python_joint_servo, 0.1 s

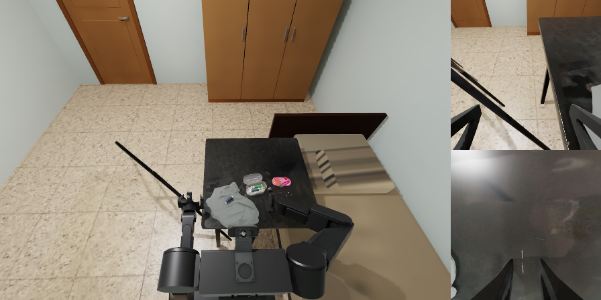R joints -45 46 78 -104 -70 -49 70, 371 -233 12, 2 1 -100, 13 -99 -1, 28. L joints -4 -5 2 105 4 0 -33, 441 241 70, 93 2 -38, 2 -100 -2, 99. Camera -98 65 1167, 63 -2 -78, -2 -100 1
right.servo_j([-0.794, 0.802, 1.353, -1.813, -1.230, -0.858, 1.219])
right.gripper.move(0.028)
left.servo_j([-0.076, -0.093, 0.033, 1.834, 0.076, 0.001, -0.575])
left.gripper.move(0.099)

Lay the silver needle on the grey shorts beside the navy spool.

right.servo_j([-0.804, 0.798, 1.382, -1.807, -1.253, -0.853, 1.208])
right.gripper.move(0.027)
left.gripper.move(0.100)
